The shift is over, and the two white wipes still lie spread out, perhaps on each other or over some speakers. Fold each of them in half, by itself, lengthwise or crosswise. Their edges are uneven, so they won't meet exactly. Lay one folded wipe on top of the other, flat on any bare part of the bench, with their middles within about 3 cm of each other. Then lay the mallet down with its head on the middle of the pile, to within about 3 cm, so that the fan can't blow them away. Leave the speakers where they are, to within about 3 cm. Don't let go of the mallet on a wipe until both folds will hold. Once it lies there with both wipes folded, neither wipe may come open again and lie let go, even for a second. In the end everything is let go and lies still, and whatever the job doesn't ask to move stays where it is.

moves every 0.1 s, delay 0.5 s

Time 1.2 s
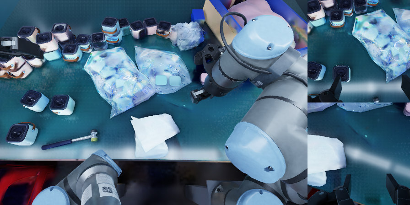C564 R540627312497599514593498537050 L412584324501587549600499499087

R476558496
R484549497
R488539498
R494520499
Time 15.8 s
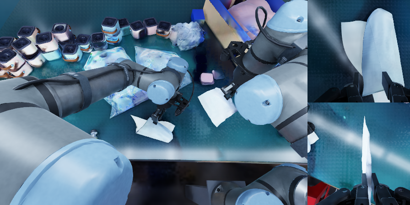C564 R568629317500600500589500546009 L503680312478591466451460423037

R469501500502488498492 L428488482509481499500
R452502499503481497492 L428490481509482499505
R448502499503479497492 L428490482509482499505
R445503499503478497492 L428490482509482499506
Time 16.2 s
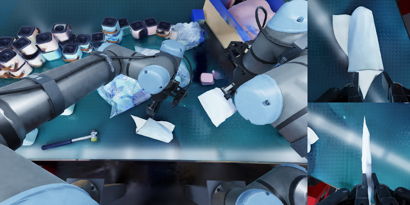C564 R568629317500600500589500546009 L495663312482593468456463418037

R445503499503478497492 L428490482509482499500
R444502499503479497492 L428491481509482498500
R443501499503478497492 L428491481509482498500
R444501500503479497492 L428492481509481498500
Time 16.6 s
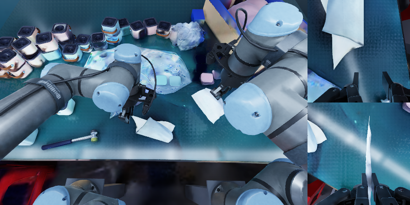C564 R556629317502600502580497559009 L469659306490597476477475406039

R444501500504478497492 L428492481509481499500
R444502500504479497492 L432503482509481499505
R443502499503478497492 L437513483508483499505
R450502500502481497492 L459534489505489499505
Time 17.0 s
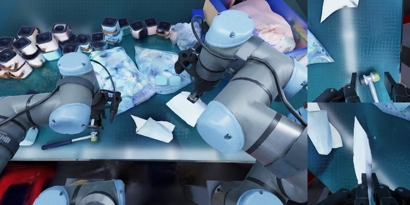C564 R536630316504600507561492579009 L443655299496599486499486401043

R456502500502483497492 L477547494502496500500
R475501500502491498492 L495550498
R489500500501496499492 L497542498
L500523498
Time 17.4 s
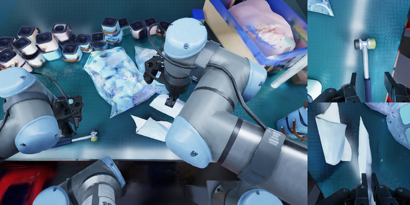C564 R515630316505599513537486592009 L417654292499600497522497403046

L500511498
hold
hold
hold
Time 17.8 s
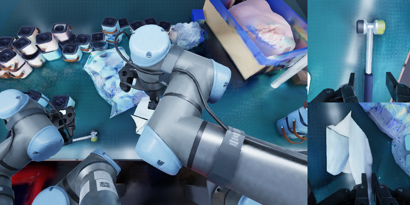C564 R502631316506598516519483597009 L409669290500600500528500404048

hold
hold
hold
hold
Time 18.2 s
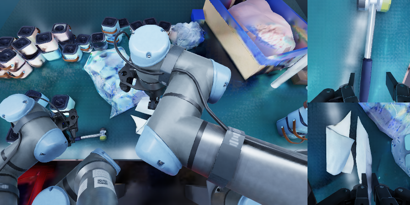C564 R502631316506598516519483597009 L408673290500600500528500404048

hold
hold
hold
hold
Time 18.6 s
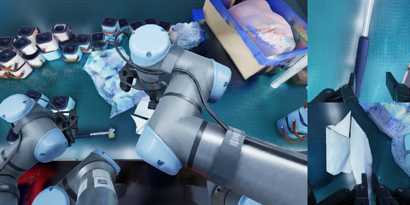C564 R502631316506598516519483597009 L409673290500600500528500404048

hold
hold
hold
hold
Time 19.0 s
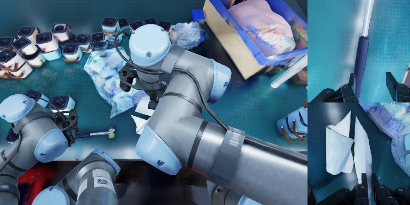C564 R502631316506598516519483597009 L408673290500600500528500404048

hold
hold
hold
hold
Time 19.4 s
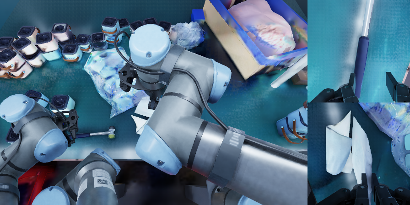C564 R502631316506598516519483597009 L408673290500600500528500404048

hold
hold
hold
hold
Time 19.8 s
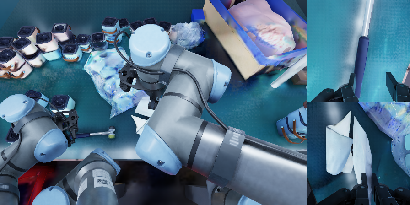C564 R502631316506598516519483597009 L408673290500600500528500404048

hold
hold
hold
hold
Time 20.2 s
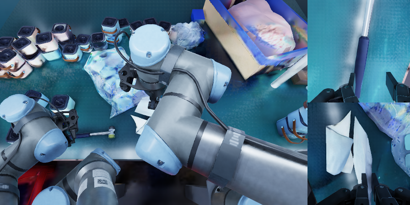C564 R502631316506598516519483597009 L408673290500600500528500404048

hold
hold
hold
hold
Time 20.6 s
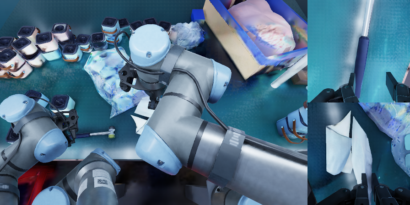C564 R502631316506598516519483597009 L408673290500600500528500404048

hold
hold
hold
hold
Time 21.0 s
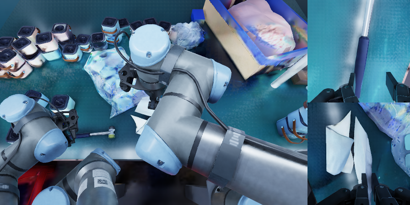C564 R502631316506598516519483597009 L408673290500600500528500404048

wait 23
R498507495
R497514490
R495520483498500501492
R494519481496500502492
R492518478492500503492
R492517478490500503492
R493516479489500503492
R495515482491500503492
R497509489495500502492
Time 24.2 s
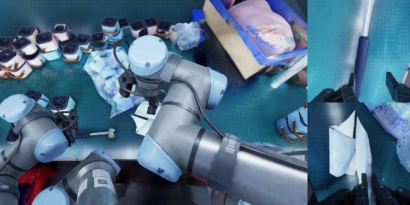C564 R501636312505599515520484597009 L408673290500600500528500404048

R499504496
hold
hold
hold
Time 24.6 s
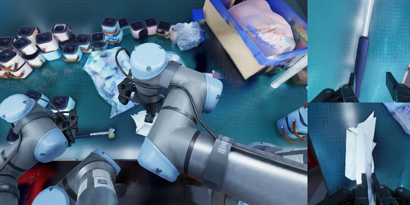C564 R498642304502600503520497598009 L408673290500600500528500404048

hold
R504503513495500502492 L511500503500502500500
R509506525491500503492 L522500506500505500500
R513512539485500505492 L532500509500507500500
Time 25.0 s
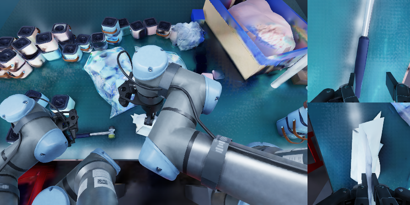C564 R497643303500600500520500598009 L408673290500600500528500404048

R514515542484499506492 L532500510500508500500
R513529539483500506492 L533499511500508500500
R511540532483500506492 L534499511500509500500
R506552516489500503492 L531499510500508500500
R502555507495500502492 L528500509500507500500
R499549495 L516500505500503500500
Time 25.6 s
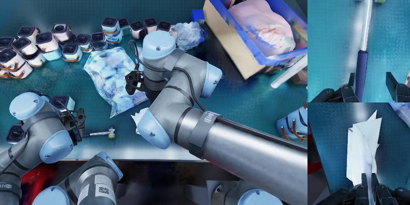C564 R501646312496599488520513597009 L416673292500600500523500403048

R498542492501500500492 L507500503
R495530486502500499492
R494526483503500499492
R494521482503500499492
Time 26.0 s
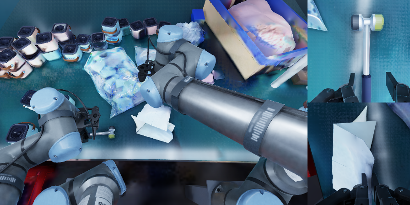C564 R504661322490595470518531593009 L428673296500600500512500401048

R495520483503500499492
R496512489
R498506494
hold
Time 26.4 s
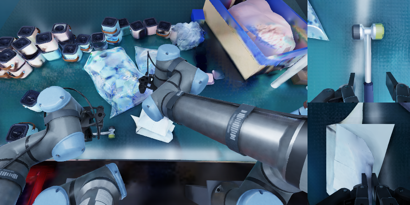C564 R503675319491596472519529594009 L431673296500600500511500401048

hold
hold
hold
R500500500500500500528 L496510499
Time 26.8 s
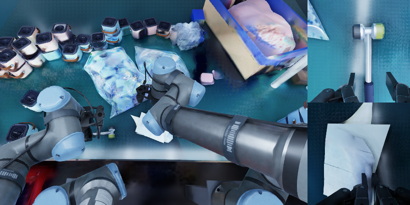C564 R501681314492597475519526595009 L431673297500600500511500401048

R500500500500500500528 L492521499
R501486501500500500528 L493530498
R501471503500500500516 L497530498
R504450504 L500524498
R508440505 L500519498
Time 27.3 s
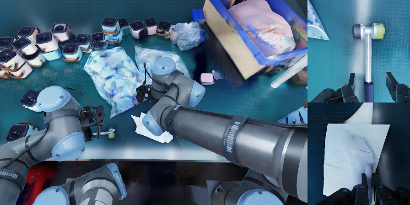C564 R501681314492597475519526595009 L431673297500600500511500401048

R520435500504499503500 L500508499500501500496
R529435495507498505500 L500503499
R539438489510497507500 L500499499500500500460
R542440487510498506500 L500500500500500500460
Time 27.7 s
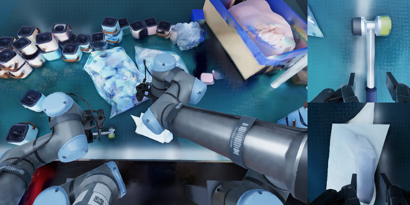C564 R502675314492596475519526595036 L429682297500600500511500401048

R544442486510498506500 L500500500500500500460
R544441486509498506500 L500500500500500500473
R543442486509497507500 L500500500500500500486
R543443486509498507500 L500500500500500500486
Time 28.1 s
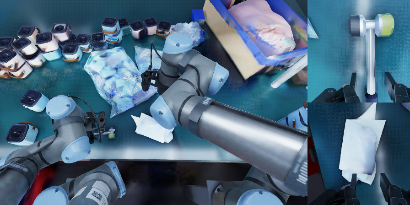C564 R509652314489597480517522596036 L429686296500600500510500400043

R535452489508498506500 L500500500500500500486
R528461491507499504500
R514479495504499502500
R507490498
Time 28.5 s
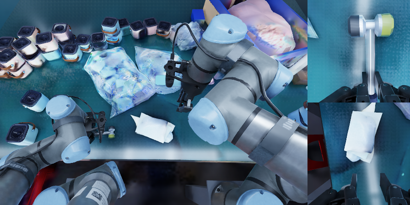C564 R525631308481598491512511599036 L429686296500600500510500401013

hold
hold
hold
hold
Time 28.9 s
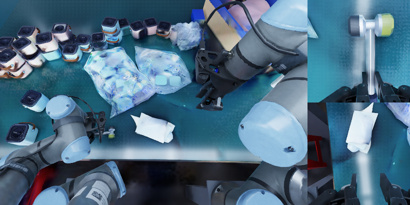C564 R537615305475597500510503600036 L429686296500600500510500401013

L500487500
L500473500
L513458502
L525454503
L548465506500500499490
L560479507500500498490
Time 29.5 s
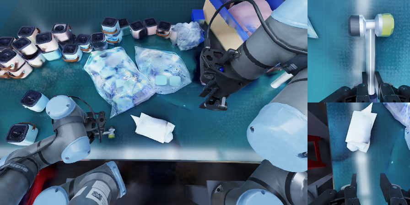C564 R538614304475597500509502600036 L429685296500600500510500401013

L571494507
L571497508500500498490
L569503508500500498490
L567505508500500497490
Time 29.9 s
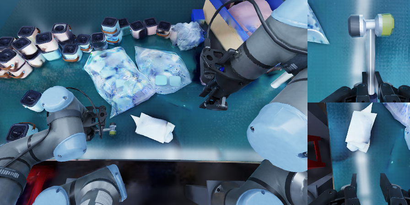C564 R538614304475597500509502600036 L435671297500600500510500401013

L552517505
L538526504
L517531501
L507528500
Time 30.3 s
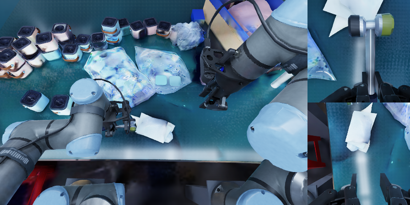C564 R538614304475597500509502600036 L459668300502600500510500401013

L500524499
L500522499
L500513499
L500506498
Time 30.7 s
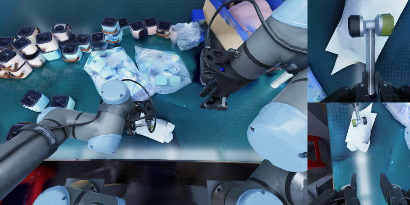C564 R538614304475597500509502600036 L477674302504600500510500401013

hold
hold
L500500499500500500531
L500500499500500500530
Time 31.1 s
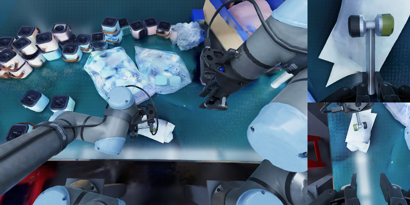C564 R538614304475597500509502600036 L478683303504600500510500401013

L500500499500500500530
L500501499500500500520
L500500500500500500508
hold
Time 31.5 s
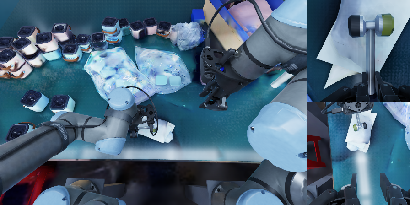C564 R538614304475597500509502600036 L478683302504600500510500401013

hold
hold
hold
hold
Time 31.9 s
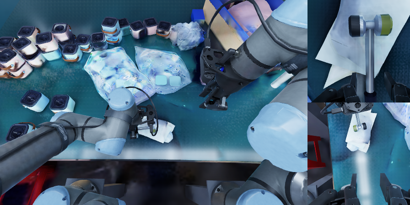C564 R538614304475597500509502600036 L478683302504600500510500401043

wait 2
L499487500
L499474500
L496454500
L494445500
L484439501
L476440501
L466444501
L464447501
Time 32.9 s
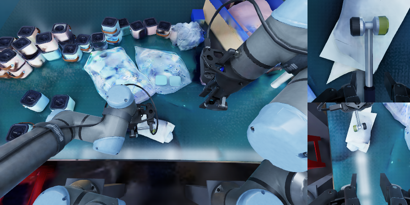C564 R538614304475597500509502600036 L477677302504600500510500401043

L469459501
L476468501
L488484500
L494493500
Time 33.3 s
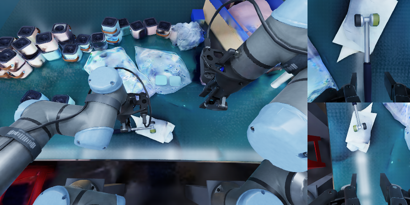C564 R538614304475597500509502600036 L471656302504600500510500401043

hold
hold
hold
hold
